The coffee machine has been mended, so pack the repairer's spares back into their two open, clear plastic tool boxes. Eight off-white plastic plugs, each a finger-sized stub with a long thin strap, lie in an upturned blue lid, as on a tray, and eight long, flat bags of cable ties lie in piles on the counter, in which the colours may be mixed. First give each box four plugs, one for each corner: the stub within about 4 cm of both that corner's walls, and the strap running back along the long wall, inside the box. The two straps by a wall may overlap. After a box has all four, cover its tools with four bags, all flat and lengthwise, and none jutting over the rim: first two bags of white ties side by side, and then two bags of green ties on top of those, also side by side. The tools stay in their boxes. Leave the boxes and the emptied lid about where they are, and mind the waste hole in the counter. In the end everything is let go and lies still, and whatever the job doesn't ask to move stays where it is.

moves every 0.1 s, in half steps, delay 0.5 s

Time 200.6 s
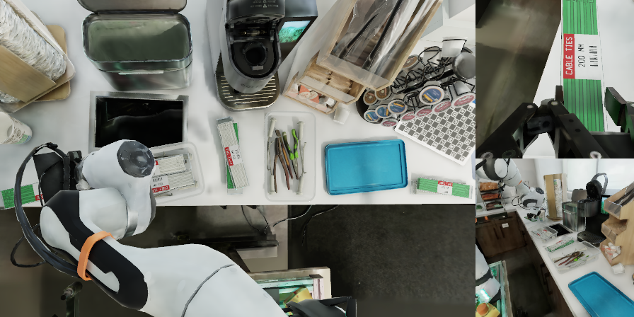C580 R422697243439577484475500597048e535589183

R589492497499496503490
R589492497
R589492497499496503490
R587490498
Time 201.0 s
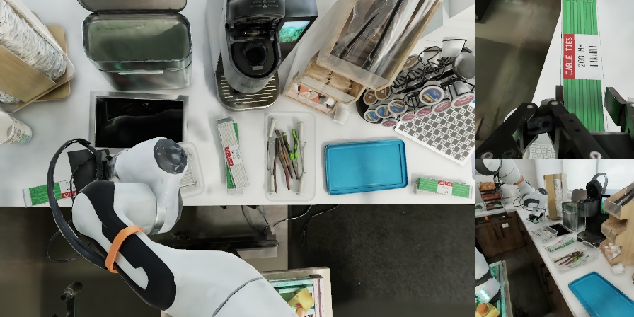C580 R437697244439577483477502597048e540585178

R587490498498496504490
R585490499
R585490499498496504490
R584492500501496504490
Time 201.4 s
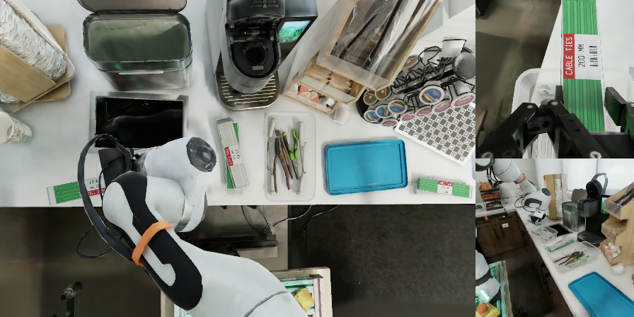C580 R453698245439578483477503597048e543581172

R584494500501496504490
R584494500501494504490
R583502499501494504490
R578510499502492503490
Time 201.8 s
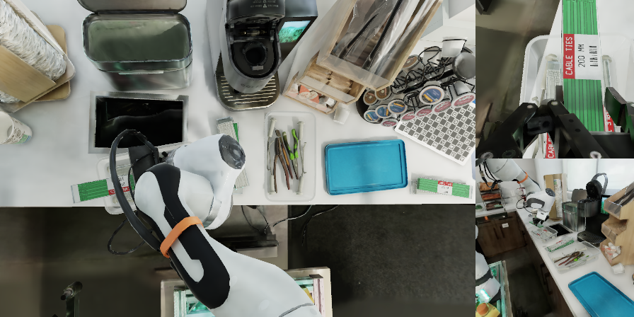C580 R467697246440578483478505598048e546579168

R556512497501492502490
R532528494501492502490
R512536492501492502490
R500542493501490502490
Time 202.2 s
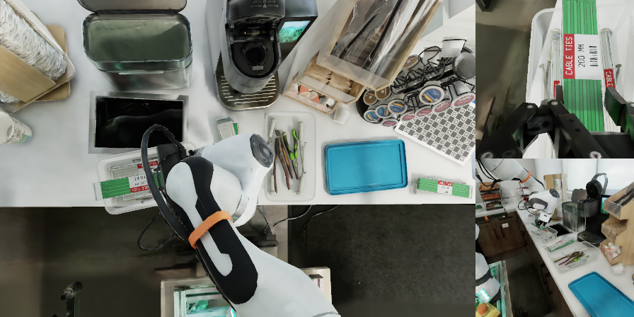C580 R480697248439577483480505598048e548578166

R496546498502492503490
R492544503502494503490
R489540505502494503490
R487536506502494503490
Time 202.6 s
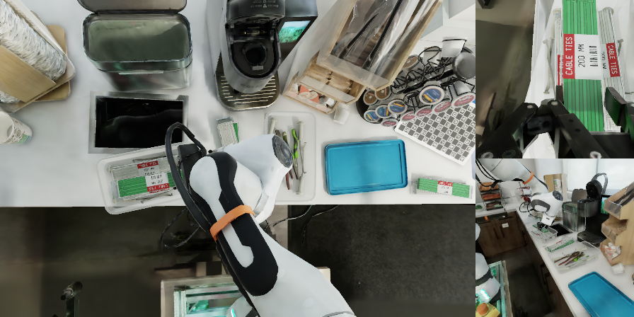C580 R488700247439577483480506598048e549578165

R486526507504494502490
R484524505504494502490
R483524504505494504490
R482528502505496504490
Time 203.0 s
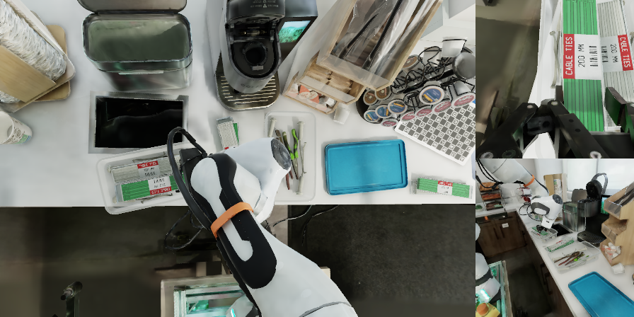C580 R489704246439577482479506597048e550579167

R483526504505496504490
R483520504502496503490
R483514506502496503490
R484512508503496505490
